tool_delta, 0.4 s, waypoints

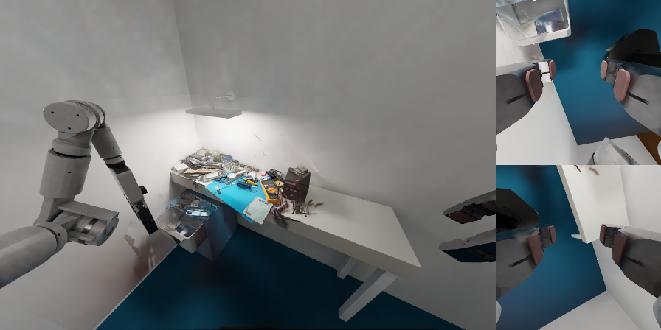R 509 311 213, 2 94 33, 74 -23 63, 101. L -431 516 395, 4 100 -4, 76 -6 -65, 102. Base. Camera 580, 0 50 87, 100 0 0

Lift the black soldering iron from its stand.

R500500500500500500500 L500500500500500500500 B520505501
